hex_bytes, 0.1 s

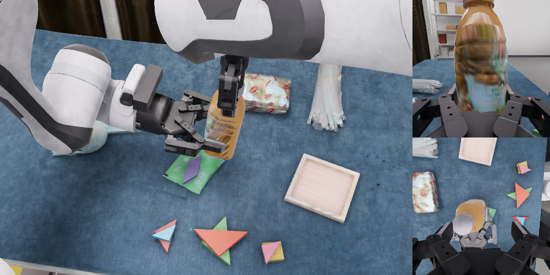R 43 556 514, 0 100 4, -21 4 -98, 85. L 29 702 546, 96 11 -24, -24 -2 -97, 60. Camera 820, 0 80 60, 100 0 0

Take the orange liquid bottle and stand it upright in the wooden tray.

8007D48078018088090007FE80081880A819805C2E
